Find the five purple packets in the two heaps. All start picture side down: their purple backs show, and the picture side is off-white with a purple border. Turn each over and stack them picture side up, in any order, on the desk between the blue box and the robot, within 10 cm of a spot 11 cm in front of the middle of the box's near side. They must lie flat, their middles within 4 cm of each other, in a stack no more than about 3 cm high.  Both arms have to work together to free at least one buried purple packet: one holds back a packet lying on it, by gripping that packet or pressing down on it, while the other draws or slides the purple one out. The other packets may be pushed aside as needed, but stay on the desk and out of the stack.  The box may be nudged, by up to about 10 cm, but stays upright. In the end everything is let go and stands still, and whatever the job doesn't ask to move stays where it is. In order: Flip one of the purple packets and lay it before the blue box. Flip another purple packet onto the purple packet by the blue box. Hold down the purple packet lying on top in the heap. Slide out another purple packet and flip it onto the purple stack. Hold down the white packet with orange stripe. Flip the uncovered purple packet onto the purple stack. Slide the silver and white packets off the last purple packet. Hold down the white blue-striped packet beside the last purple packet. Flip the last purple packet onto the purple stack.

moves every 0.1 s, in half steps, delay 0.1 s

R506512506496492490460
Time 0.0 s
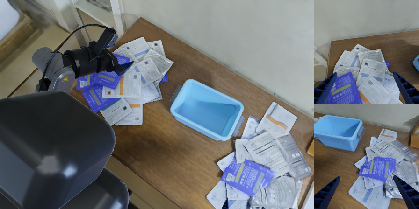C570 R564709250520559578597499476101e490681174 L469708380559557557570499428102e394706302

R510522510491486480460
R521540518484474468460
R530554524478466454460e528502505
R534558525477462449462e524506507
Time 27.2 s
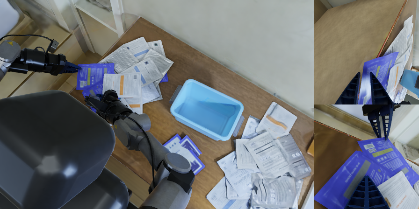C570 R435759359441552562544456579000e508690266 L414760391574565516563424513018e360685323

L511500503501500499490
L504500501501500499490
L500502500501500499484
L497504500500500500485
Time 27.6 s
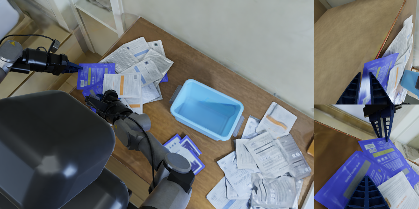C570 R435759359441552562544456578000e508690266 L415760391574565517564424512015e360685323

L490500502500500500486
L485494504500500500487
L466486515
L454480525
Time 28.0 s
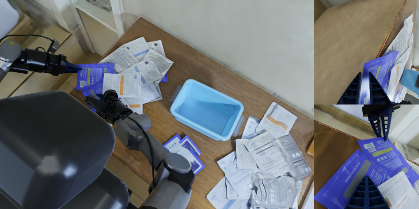C570 R435759359441552562544456578000e508690266 L413760390575564515563424512014e360684324

L450464535
L452452537
R500504497 L461428535
R501504496 L471412527503498500490
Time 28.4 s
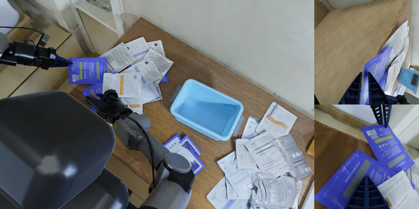C570 R435759359441552562544456578000e508690266 L404752395575565516563424513010e358679328

R500504497 L482400519503498500493
L492396511501500501495
L497416509
L499440507
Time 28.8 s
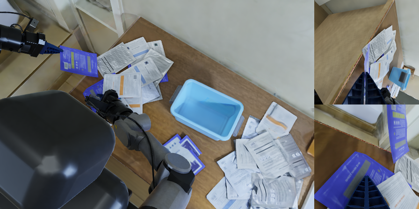C570 R435759359441552562544456578000e508690266 L401733399574565517564424513002e350671326

L499472501
L500488503
hold
L501496501
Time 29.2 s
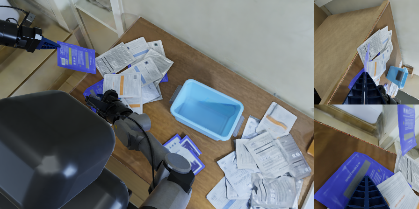C570 R435759359441552562544456578000e508691266 L401727399574565517564424512002e348668326

L501496501
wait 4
R500490497
R500480497
R514458491500504506514
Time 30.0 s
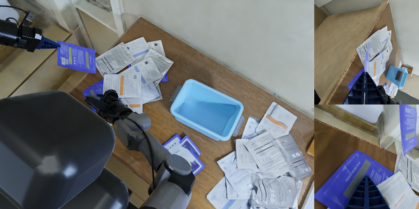C570 R436759358441553561543456579000e509691264 L401727399574565517564424512001e348668326

R524438487500506511510
R553428471496514521515 L515492490508508497500
R577428452493518527507 L531482477518516495500
R595436442493520527505 L555468458535530492500
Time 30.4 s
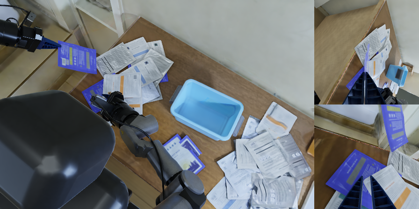C570 R444750352441550563552465578015e517693253 L403726398576563516563423506001e348669325

R595438439495520526500 L571456444547542489500
R597442438495520523500 L581452434549544489500e490518459
R597444435493518521500 L584454431551544488500e495520465
R598448434493518518500e554454404 L587462425551546488500
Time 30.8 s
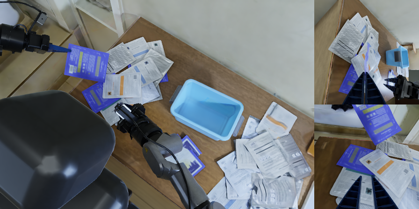C570 R464740338442545568568481571018e532689233 L418717386584553512553424462001e346672317

R599452435493518516500e544450403 L589466422551546488500
R599456432492520514500 L591470421551546488500
R601456434492518511500 L591474418551546488500
R599458432492518509500 L594480415549548487500
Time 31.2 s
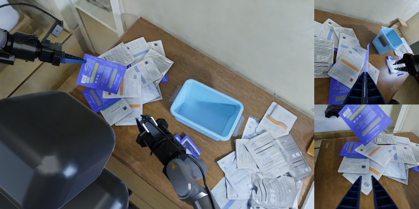C570 R485732323445544571578494563018e542677214 L437710370590543500527443422001e348678312

R601462431492520506500 L592484414549548487500
R599466426493520504500e487444404 L592486411549548487500
R599468426492520503500e479444410 L592488411549548487500
R602472426490522502500 L589494411549548487500
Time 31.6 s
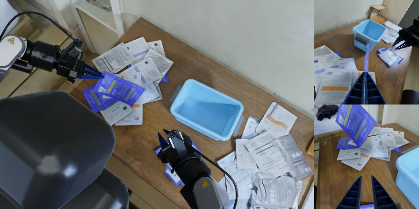C570 R505726308453547575585503552018e543664196 L455706352591538483492476403001e354685313

R602472426490520499500 L588498410551548488500
R601476422490522496500 L586502408551548488500
R601478422493524493500 L585502410551548485500
R599484418491524492500e454454441 L582506413549548484500
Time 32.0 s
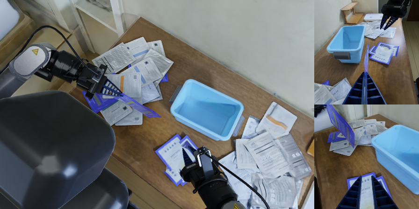C570 R526721292465553577592505539018e538651182 L472707334585540467458514410001e364690318

R602486418491526492500 L579508415549548487500
R604486419491528489500 L577514415551548485500
R602488418493530487500 L572516414552550484500
R577492438494524489500 L568522416549548487500
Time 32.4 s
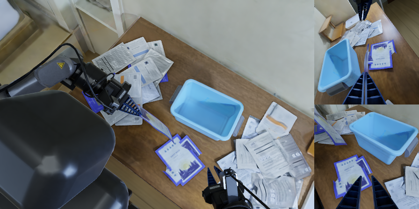C570 R546719275482560578598501521018e529643172 L488710318576546455436549441001e377693325

R555494458497518492500 L568522418551548488500
R528492483500508494500 L564528420552548487500e584492537
R511494497 L560530424552548484500e584488531
R503492506 L554534427552548487500
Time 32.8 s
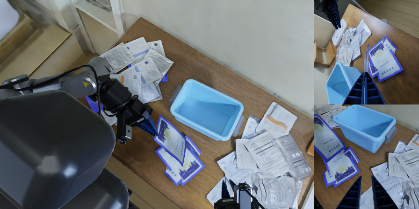C570 R555719267492563577599498512018e524641168 L501715302565558450429569488001e394694331

R503494506 L554534427552548487500
R503494506 L546540439545540488500
R503494506 L536546449535532490500
R502494507 L512556476520518494500
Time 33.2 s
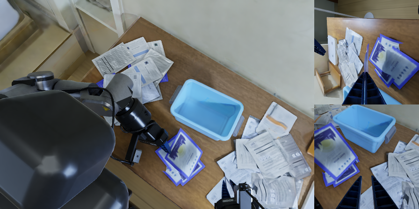C570 R555719267492563577599498511018e524641168 L511723289556569454439572533001e408692333

R501496504 L490564499507508498500e483506497
L468580522e452508498
L454588530
L454596530499498501500
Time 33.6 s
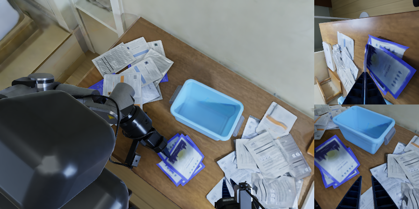C570 R555718267493562578599497511018e524641168 L509736290555570454444572541002e406693332

L458598526
L466586517
L476574510500500503500
L485552504
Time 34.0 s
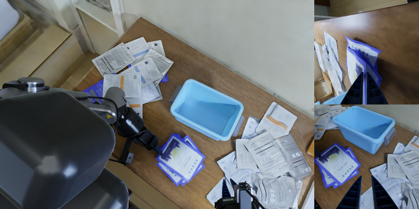C570 R555718267493562578599497512018e524641168 L503752294556569454444573540006e398695330

L489536503500500503495
L492516500500502503514
L493508499
L497502497
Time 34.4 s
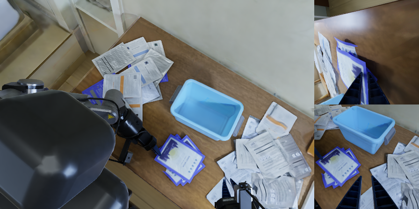C570 R555718267493562578599497512018e524641168 L502757295556569454443572540014e397696329

L500498500500500500495
L500498500501500499494
hold
hold
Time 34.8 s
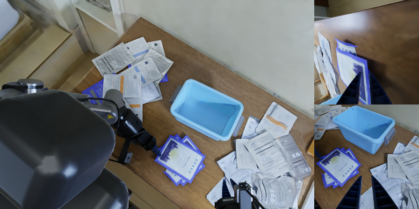C570 R555718267493562578599497512018e524641168 L502757295556569454443572540014e397696329

hold
hold
R486498520504498499490 L492498506500500500504
R474498539508498497490 L483496509
R444498572516494498487 L473474519
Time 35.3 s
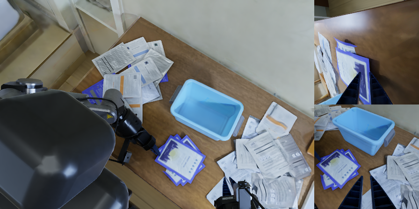C570 R554718270494561579599495512010e524642169 L500756295556569454443572540016e395695329

R429496596518490498494 L466454526
R418498607518490498500 L465444530487490499500
R418500607517490497500 L466444529475478500500
R412504607514490500500 L468454533462466499500
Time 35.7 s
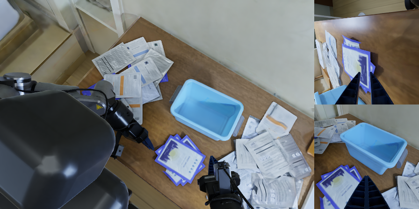C570 R542718288492551585598491515000e531648174 L494747300558566452442575532017e387692332

R414504609513490498500 L469464534450458496500
R412508604510488498500 L464474537446456498500
R412510604508488497500 L462478539446456501500
R412514610506488497500e556542632 L461480540445456499500
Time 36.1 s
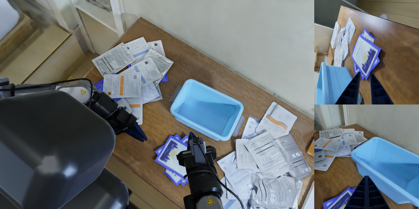C570 R526720309488544589598489519000e544653192 L488739306573547451440579487017e373691326

R410516613503488497500e537554634 L458482537445456499500
R411516609501488499500 L457486539445458499500
R412520604500490500500 L455488537443458498500e462508424
R415524602497492500500 L454492536443460498500e468508421
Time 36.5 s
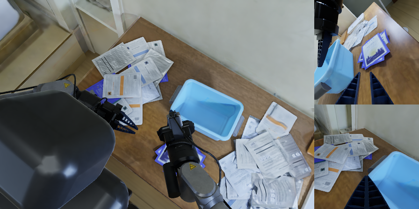C570 R510724331483543588596487525000e550663217 L479735314588528460452564440017e362691315

R415528599496492501500 L452494535441460498500
R417532597494490500500 L454496536441460498500
R418538596492490500500 L452498535442462499500
R421542596489490500500 L452500532442462499500
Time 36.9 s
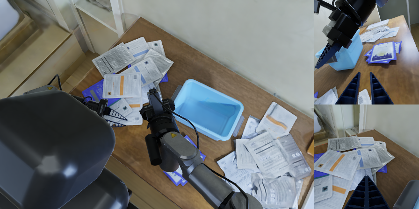C570 R493731351477547585595489531000e545671243 L470733321597513478475531408017e357691300

R421546593487492502500 L452502532442462499500
R422550589487492502500 L451508530441464501500
R425556583484490502500 L451512530439464502500
R446562562489492500500 L452514529441464504500e485482446
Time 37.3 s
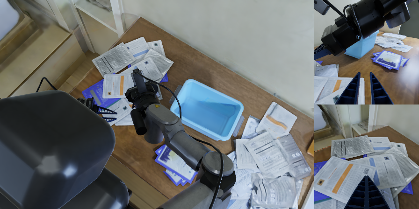C570 R477741369471554579593496537000e533673266 L460733328600508501502487401017e352688290

R465560544493494499500 L452512526442464502500e485480446
R487556516 L452516526442464502500
R499538504 L454520525441464504500
R503522497 L454524522442464505500
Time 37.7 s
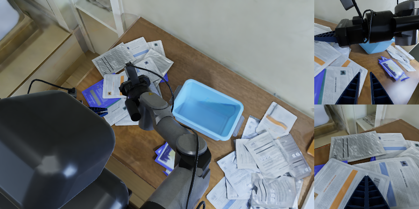C570 R470751377468558575591497541000e520674276 L451737334596515522527447420017e348683282

R500508497 L455524518442466505500
L456528513441466507500
L458530515442466508500
L459534510442466508500
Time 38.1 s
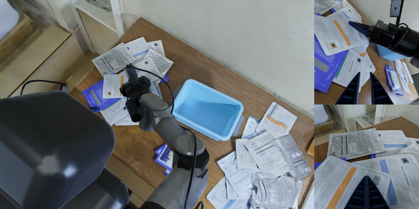C570 R470753377468558575591497540000e519675275 L441742338587532536546421460017e343676281

L461536509442466508500
L463538506444466509500
L465536508444468509500
L476526505458476506500
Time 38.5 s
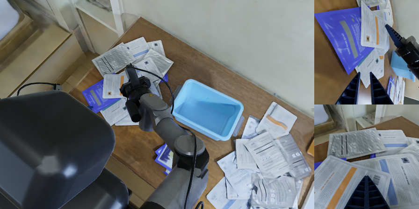C570 R470753377468558575591497540000e519675275 L433750341574554539555417510017e338669287

L485518504473484505500
L494508500487492502500
hold
hold
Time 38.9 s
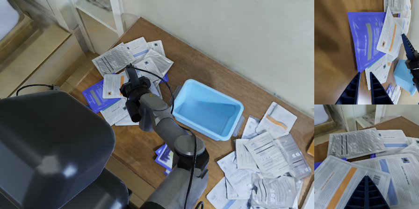C570 R470753377468558575591497540000e519676275 L429753342569563537555422530017e336666293

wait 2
R499506499 L501508499
R499514499 L503516500
R497518500 L504524501
R497520500 L506528503
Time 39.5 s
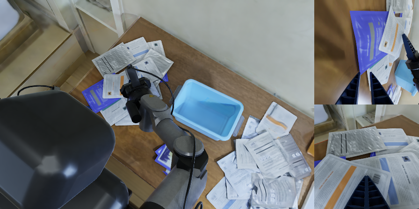C570 R471755376469558575591497540000e518677275 L430756342569563537555422530017e337667293

R499516499 L504524501
R499512499 L503518500
R500508497 L503510500
R500506497 L500508500
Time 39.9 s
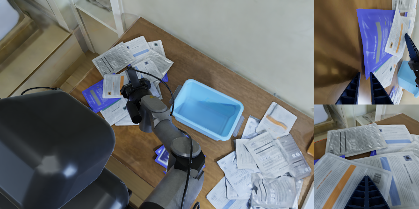C570 R470757377468558575591497540000e516678275 L431759342569562537555422530017e339671293

R500506497 L496508499
R500506497 L494508497
R500506497 L494508497
R500506497 L494508497
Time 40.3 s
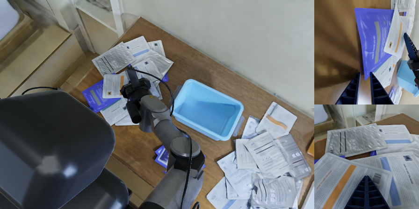C570 R470757377468558575591497540000e516679275 L431759342570562537554421529017e339671293

R499506496 L494508497
R500504494 L494508497
R501504496 L494508497
R500506497 L493508499
R500506497 L493508499
R500504497 L494508497
